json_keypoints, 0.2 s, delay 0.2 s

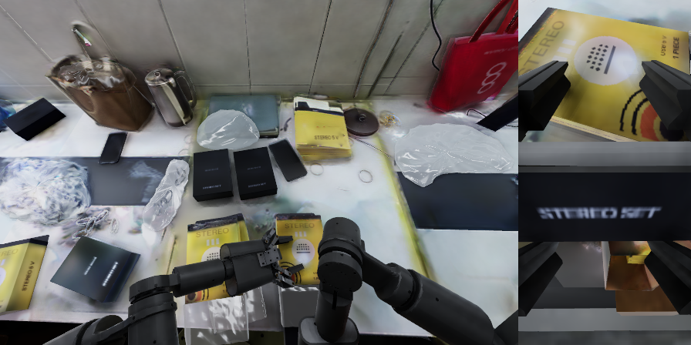R 109 -215 46, -58 -4 -81, 6 -100 1, 68. L 362 -172 69, 25 -74 -63, -95 -33 0, 60. Camera 288 -99 635, 49 4 -87, 4 -100 -3
{"right": {"points": [178.4, -210.3, 143.5, 105.9, -171.0, 45.7, 111.2, -259.1, 46.3]}, "left": {"points": [331.8, -83.7, 144.2, 324.7, -185.2, 69.1, 400.0, -159.2, 69.1]}}

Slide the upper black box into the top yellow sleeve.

{"right": {"points": [184.2, -209.8, 144.2, 112.9, -169.4, 45.7, 118.2, -258.8, 46.0]}, "left": {"points": [331.7, -83.7, 144.2, 324.4, -185.2, 69.1, 400.0, -159.2, 69.1]}}
